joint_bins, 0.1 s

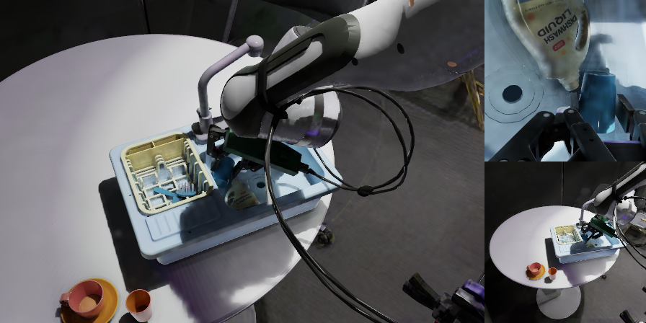R joints -10 34 8 -112 37 160 17, 681 -6 63, 32 27 -91, 73 53 42, 38. Camera 262 414 772, 43 -49 -76, -75 -66 0

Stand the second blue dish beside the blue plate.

128 122 127 125 127 125 130 1
